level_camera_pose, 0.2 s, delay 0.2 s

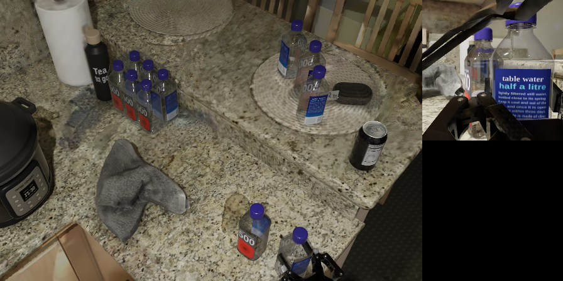R 179 888 472, -47 -27 84, 87 0 49, 61. Camera 985, 0 74 67, 100 0 0
R545722368453473584587500549061

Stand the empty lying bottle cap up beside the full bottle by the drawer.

R545722368451472583586500551022
